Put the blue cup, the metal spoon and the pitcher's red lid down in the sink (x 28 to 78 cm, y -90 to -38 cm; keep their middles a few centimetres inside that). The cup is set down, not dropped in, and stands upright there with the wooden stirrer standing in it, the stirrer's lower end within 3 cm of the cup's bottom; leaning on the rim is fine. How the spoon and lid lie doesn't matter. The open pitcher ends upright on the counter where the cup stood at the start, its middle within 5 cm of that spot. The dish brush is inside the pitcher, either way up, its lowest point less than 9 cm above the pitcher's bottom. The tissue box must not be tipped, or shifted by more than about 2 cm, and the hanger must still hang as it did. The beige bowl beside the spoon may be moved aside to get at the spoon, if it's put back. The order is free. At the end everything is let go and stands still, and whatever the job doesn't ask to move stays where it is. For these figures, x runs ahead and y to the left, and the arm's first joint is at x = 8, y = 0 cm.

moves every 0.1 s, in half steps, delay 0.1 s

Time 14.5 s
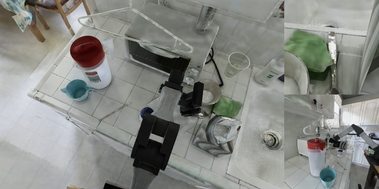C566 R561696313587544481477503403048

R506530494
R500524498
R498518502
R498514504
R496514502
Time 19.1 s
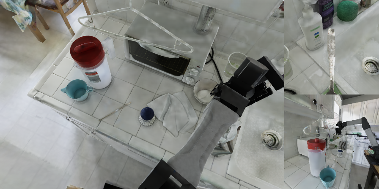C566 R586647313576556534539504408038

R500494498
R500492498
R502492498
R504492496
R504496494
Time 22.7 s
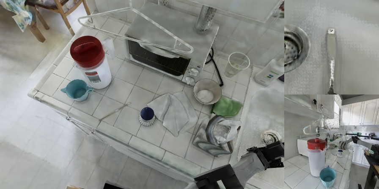C566 R641737265572570501504497400038

R516502505510500492500
R514498505510500492500
R514498505510500494500
R512500504508500494517
R510502502508500496517
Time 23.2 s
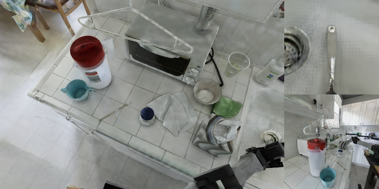C566 R642738266573568501504497400041

R508502502508500496511
R504506500506500498500
R498510498
R492514500
R488516500
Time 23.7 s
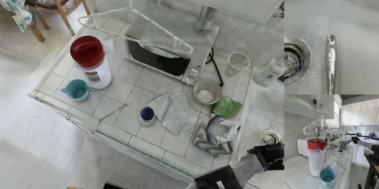C566 R645736266576565503503501400055

R488516500498500506500
R490512500
R492508500
R494504500
R496502500
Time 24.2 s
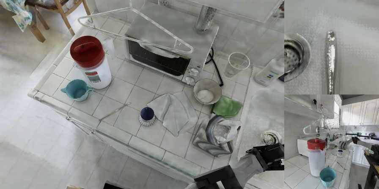C566 R644738266575566503503501400055

R496502498
R496502498
hold
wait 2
R502496500
R504494502
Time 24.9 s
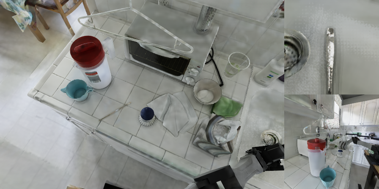C566 R643738265574567503503501400055

R504492502
R504492502
R504494502
R504494502
R504494502
R504494500
R504494502
R504494502
R504494502
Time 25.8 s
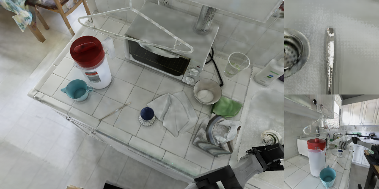C566 R644738266574567503503501400055

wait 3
R512462504502500494500
R526424511506500488500
R541366518509500478500
R557308524513498468500
R551256530513494462500
R539222531513490462500
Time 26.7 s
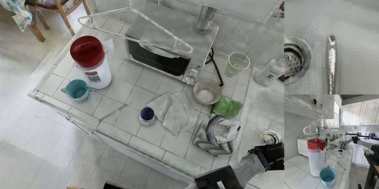C566 R646731267576564504503502400055

R479274531507480478500
R427346529498474496500
R390394542492466506500
R386412560490462506500
R397386574494460500500
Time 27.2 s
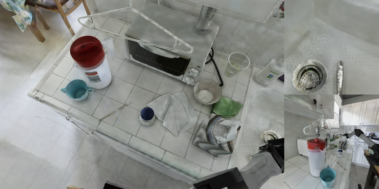C566 R639699270579560513513504401055

R411348575496462492500
R419312567501466486500
R422298559503468484500
R408310553501472486500
R392332548498476492500
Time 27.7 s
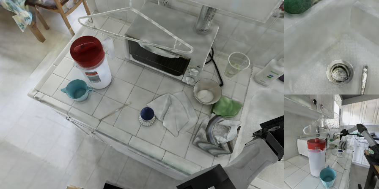C566 R624673285577557529534503406055

R374358545496480496488
R360372543496482500488
R347388534496486500486
R337404526496490504493
R327428513494494506482
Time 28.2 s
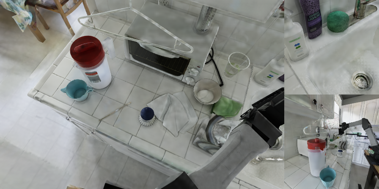C566 R602646299574552543548504412032

R324446507494498508495
R318480497491498514493
R318500489489498516507
R323534481485500521500
R325558475483502523500
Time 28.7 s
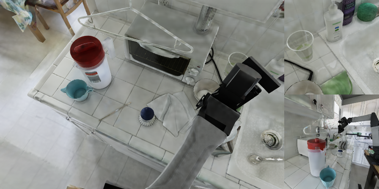C566 R566637308566557549557505418021

R327572473479504527500
R325576473479506529500
R331566476479508531500
R333556476481510531500
R339554478479512533500
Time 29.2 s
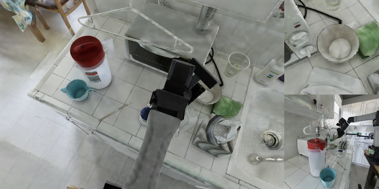C566 R526651311549575544561507421021

R345560482475514535500
R348570490469514537500
R350574498469514539500
R344576500468514541500
R340574500468514541500
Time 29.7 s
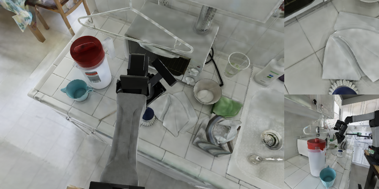C566 R498663313534589531558507419021

R346572504471510537500
R354572504471508531500
R386558500477506523500
R416544499481504515500
R454518494490504510500
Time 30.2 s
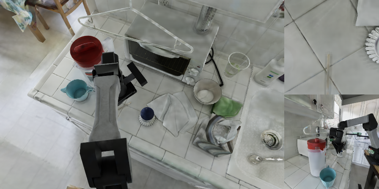C566 R470678317517598514556502417021

R480502495494504506500
R494494492
R496494492
R496498492
R498498492
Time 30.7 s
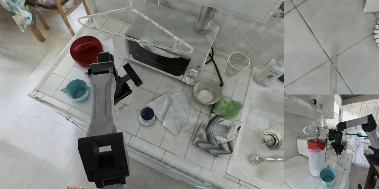C566 R466680317515598511554501416021

R500500494
hold
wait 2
R501522514506500500500
R503546528512500500500
R507570526510500500500
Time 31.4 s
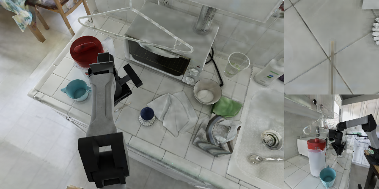C566 R466680316514598510554501416021

R509584522506498500500
R513580521
R515576521504500500500
R515566519
R513558517
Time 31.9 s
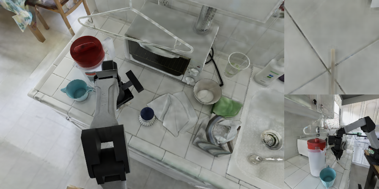C566 R467693317514599509553500415021

R510550510502498500500
R508544504
R506534504
R506526502
R506520504
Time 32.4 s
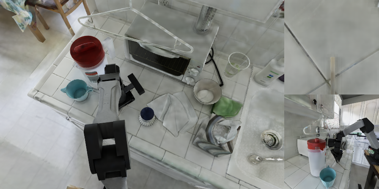C566 R468699317514599509552500415021

R506518504
R506518504
R506516502
R506514502
R504510502
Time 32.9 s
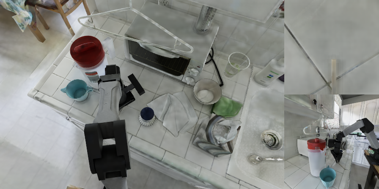C566 R468700318514599510553501415021

R502506502
hold
hold
hold
hold
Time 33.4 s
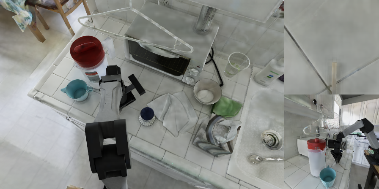C566 R469701318514599510554501416021

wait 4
R500502500500500500479
R500502498500500500479
R496502504502500500491
R496502502
R496502502
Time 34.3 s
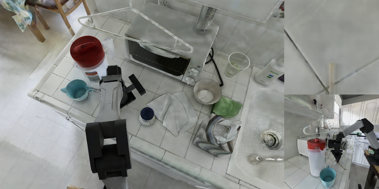C566 R469701318514599510554500416002

hold
hold
hold
hold
hold
R500500500
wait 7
R506456502504500498498
R510412506510500494498
R501364522529494485498
R490318540549486478498
R461316527555470464498
R434338506554456456498
R410370495548446446498
R400396488538440439498
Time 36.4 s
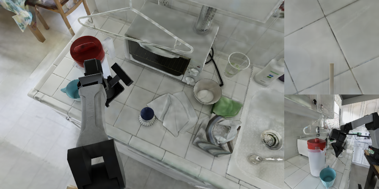C566 R457678320525589539571511431002

R393400516536438437498
R386386542538434437498
R385380586542436444498
R384390612542438448498
R425420625536452451498
